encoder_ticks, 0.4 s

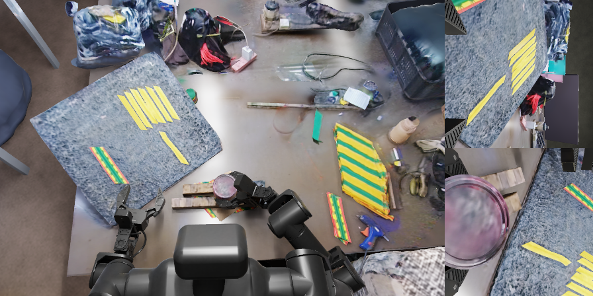R joints 5 -33 19 -138 -4 57 42, 367 -34 78, 32 69 -64, 91 -42 0, 91. L joints 48 13 11 -143 15 16 -3, 373 242 138, 95 -12 -28, -13 -99 0, 108. Camera -18 -29 1301, 41 -1 -91, -3 -100 0
2108,1674,2265,475,2002,2692,2531,91,2594,2195,2169,418,2215,2230,2015,108

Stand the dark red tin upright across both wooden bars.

2116,1674,2267,489,2005,2672,2528,108,2594,2195,2169,418,2215,2230,2015,108
